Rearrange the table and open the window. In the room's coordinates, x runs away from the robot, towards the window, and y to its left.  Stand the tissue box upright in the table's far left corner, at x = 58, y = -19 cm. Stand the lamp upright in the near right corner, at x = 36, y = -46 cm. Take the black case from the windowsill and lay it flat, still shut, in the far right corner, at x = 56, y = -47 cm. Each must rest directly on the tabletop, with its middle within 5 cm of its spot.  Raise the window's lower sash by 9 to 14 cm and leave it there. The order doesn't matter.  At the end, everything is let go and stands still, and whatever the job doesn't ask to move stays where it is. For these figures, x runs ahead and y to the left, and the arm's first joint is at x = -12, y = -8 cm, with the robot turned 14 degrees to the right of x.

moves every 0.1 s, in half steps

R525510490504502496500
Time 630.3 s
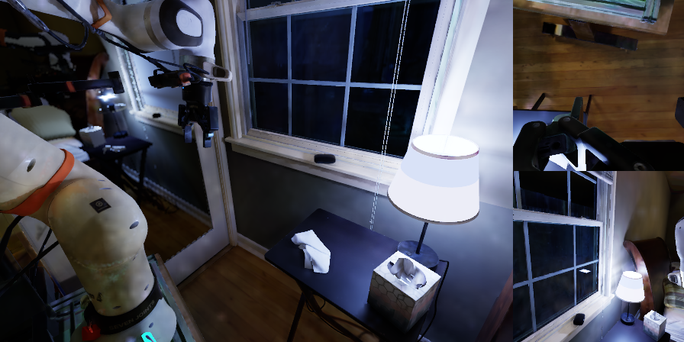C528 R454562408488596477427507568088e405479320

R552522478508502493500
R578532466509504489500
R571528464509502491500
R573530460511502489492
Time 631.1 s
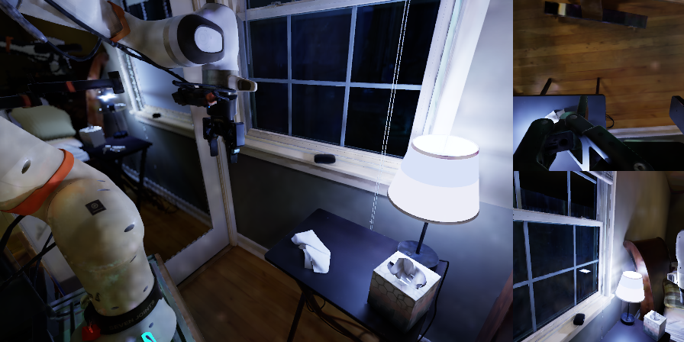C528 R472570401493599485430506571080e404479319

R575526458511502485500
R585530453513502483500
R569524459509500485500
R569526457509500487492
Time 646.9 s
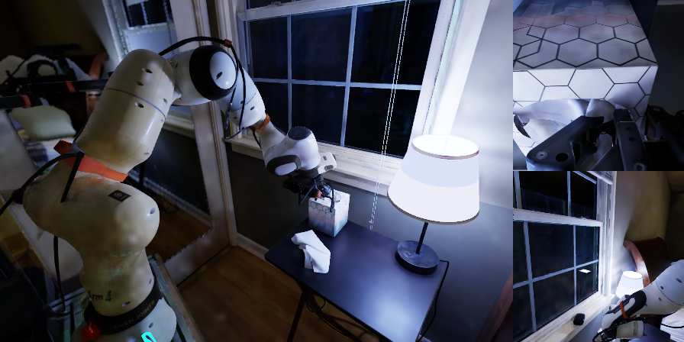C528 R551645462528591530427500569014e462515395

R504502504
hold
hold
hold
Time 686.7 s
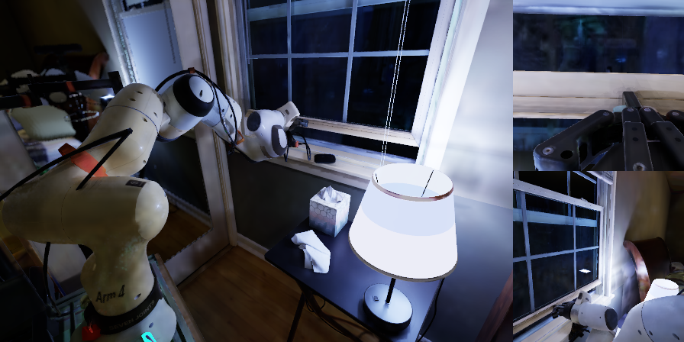C528 R547586530564526573425502566000e446535410

R502428506512498495500
R502428506512498495500
R502428506512498495500
R502428506512498495500
R502428506512498495500
R502428506512498495500
R502428506512498495500
R502428506512498495500
R502428506512498495500
R500500500500500500500
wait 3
R491518489493500509500
R482538477487498517500
R470538450476506526500
R458538423469514537500
R447536406463520543500
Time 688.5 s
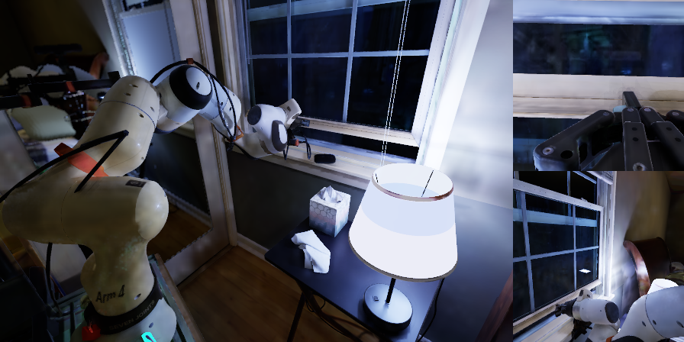C528 R548586525564536568427501569000e444528408

R432538395459520547500
R436544399461524547514
R448548404465528545507
R464550417473536540516
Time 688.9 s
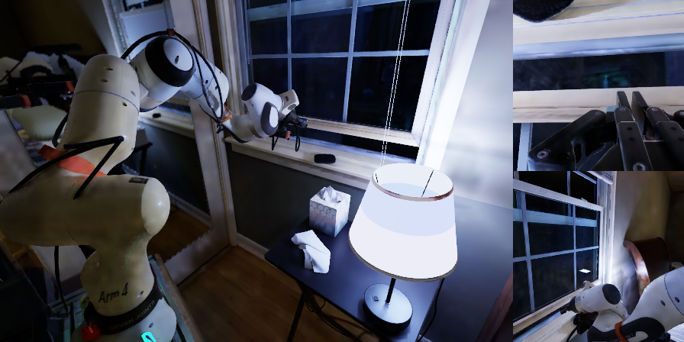C528 R545586515563555555435500576011e438514403

R473552432481542540507
R482554447487546535521
R487552459489548535512
R498548468490550531523
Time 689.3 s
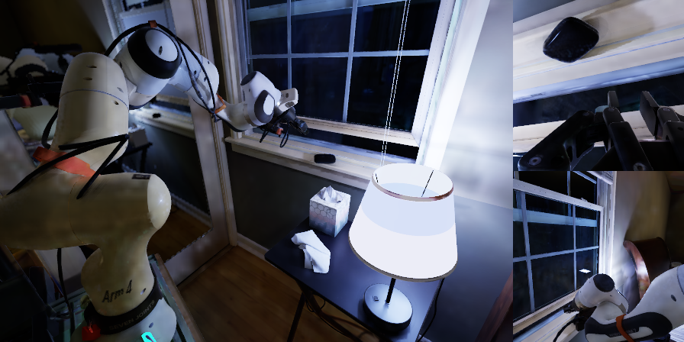C528 R543589505561572534455496589029e432511402

R508546475492550529514
R515548483492550527524
R517552485490550527516
R519554490490550527521
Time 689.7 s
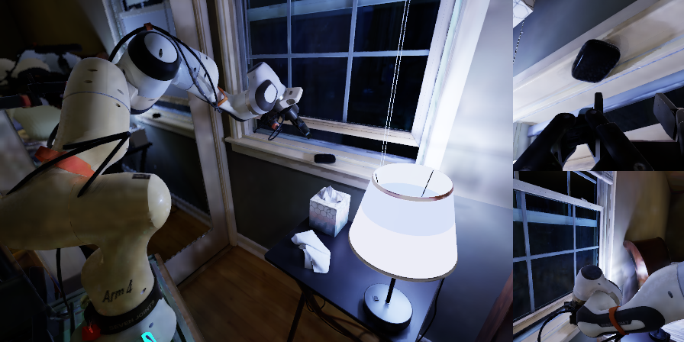C528 R545592500556581516479495598054e433514403

R521554492490550527512
R524554496492552525523
R522556500492552525514
R527566506494540521515
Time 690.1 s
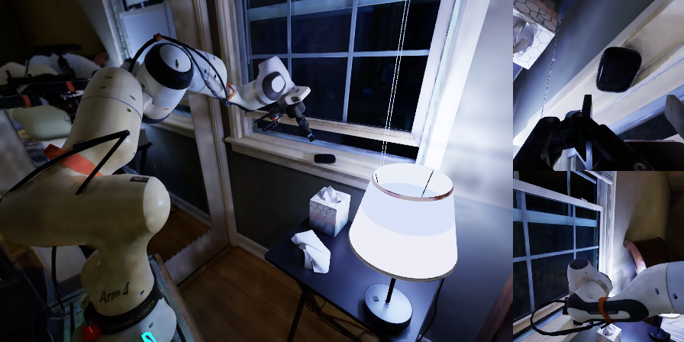C528 R549594496547588500504498600076e440521406

R529574514495526514508
R527578516497516510500
R519578517497510508500
R512572519498508506500
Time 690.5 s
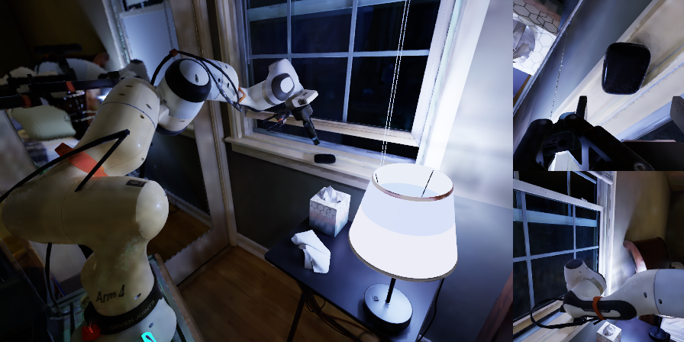C528 R555599496544590495511500599081e449529408

R504566520498506506500
R500560520498504506500
R497558516498504506500
R497556514500504506500
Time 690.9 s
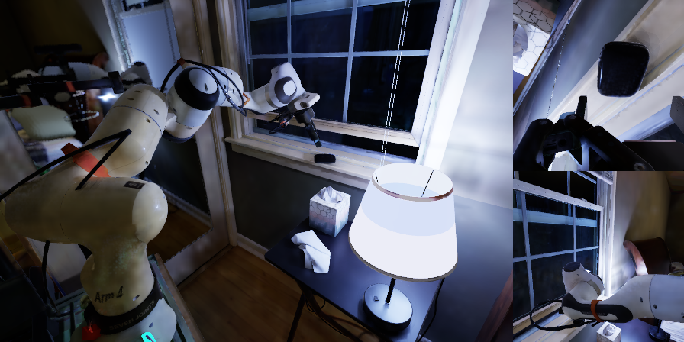C528 R557601498545589495512500599081e452534408

R497558512501504508500
R497556512501504508500
R493552511501504508500
R491548509500504506500
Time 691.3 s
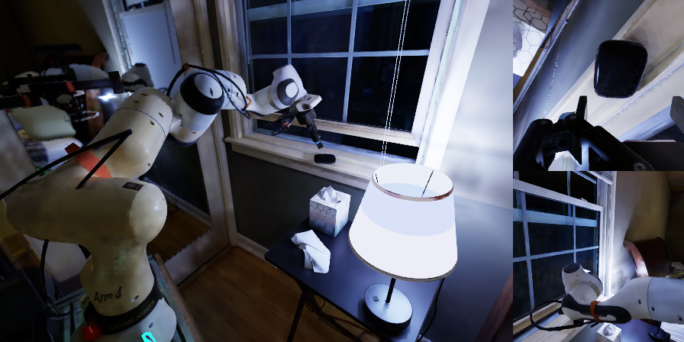C528 R559603499545589495511500599081e455537408

R487546507498506506500
R482544505499506508500
R482544505499504508500
R484544503501504508500
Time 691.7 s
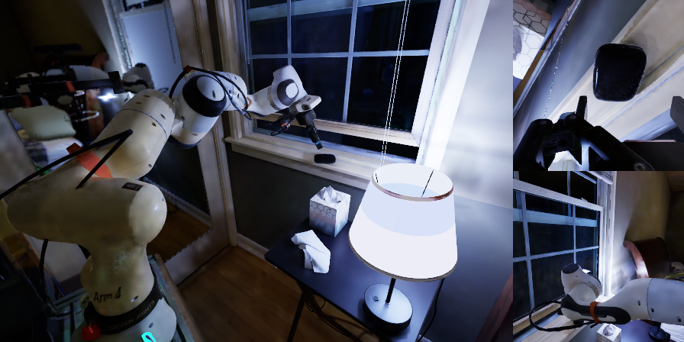C528 R559605499544590494512500599081e456539408

R490538503500504506500
R494526500
R496512500
hold
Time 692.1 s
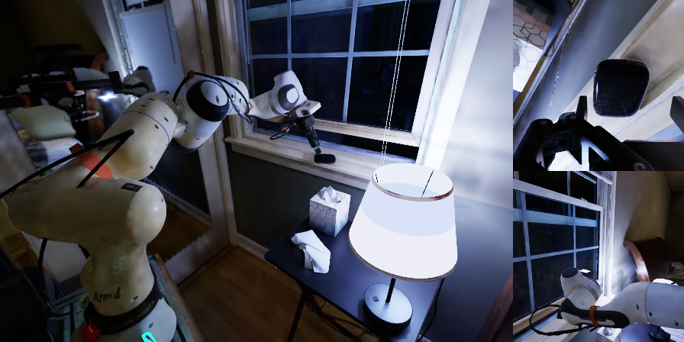C528 R558610500542591494514500599081e457541408

R498494500
R498494500
R498496498
hold
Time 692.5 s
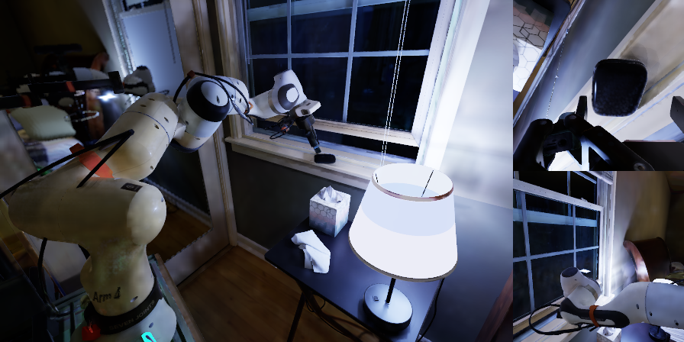C528 R558609500542591494514500599081e457541408

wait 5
R500512494500512500500
R499526490500524500500
R507538491500522500500
R518550497500514498500
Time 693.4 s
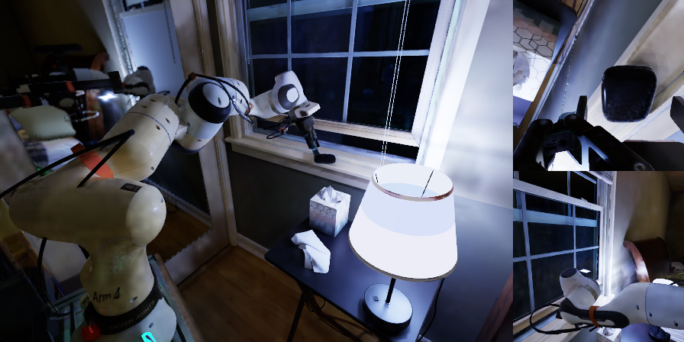C528 R557611498539591490523501597081e459543408

R526556502500504496500
R530560504
R525550506
R519538511
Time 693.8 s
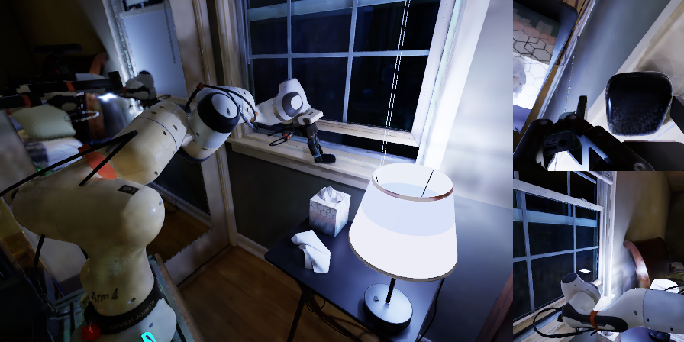C528 R560618496539591489525501597081e462548407

R511524511
R505514514
R503510512500498498460e519530490
R501508510500500498460
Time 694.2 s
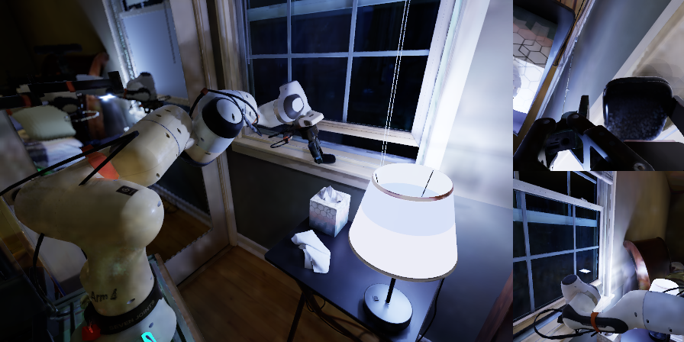C528 R560620497539592489525501597073e465552406

R507506508500500496460e513524493
R510504503500500494460e506518498
R508506501500498494460e500514500
R504506502500498496460
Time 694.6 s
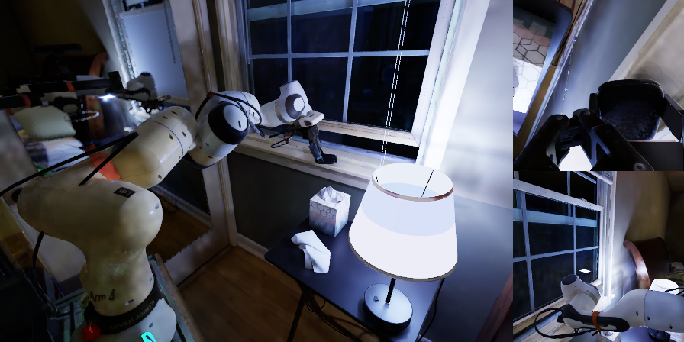C528 R561620497540591489526500597063e467554405

R500506504498498496460e492508505
R498506502e496504502
R500506500e498502502
R500506500
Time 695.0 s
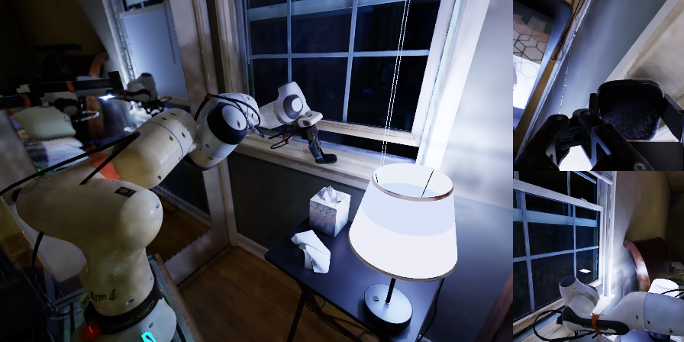C528 R561620498542590488524501597063e467555405

R500506500
R493482492e467456515
R489456487e445422520
R489456487
